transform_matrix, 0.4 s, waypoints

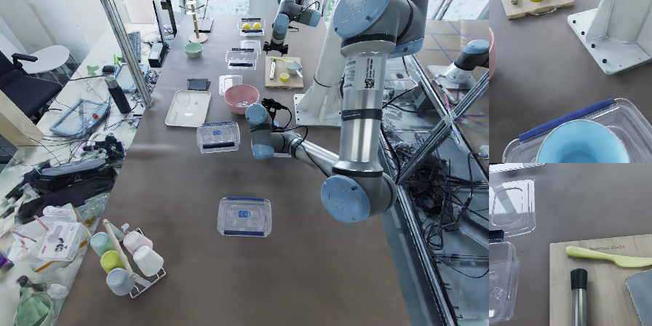R 247 -353 140, 2 -51 -86, -99 10 -8, 88. L 286 294 143, -24 -53 -82, -92 40 0, 88. Camera 368 1123 1015, 3 -59 -81, -100 -4 0
right matrix: -0.125 -0.992 0.024 0.247 -0.855 0.096 -0.509 -0.353 0.503 -0.084 -0.860 0.140; gripper: 0.088
left matrix: -0.325 -0.916 -0.235 0.286 -0.748 0.401 -0.529 0.294 0.579 0.004 -0.816 0.143; gripper: 0.088

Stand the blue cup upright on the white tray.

right matrix: -0.120 -0.992 0.028 0.247 -0.859 0.090 -0.504 -0.354 0.497 -0.085 -0.864 0.140
left matrix: -0.331 -0.913 -0.239 0.283 -0.748 0.408 -0.524 0.285 0.576 0.005 -0.817 0.129; gripper: 0.047
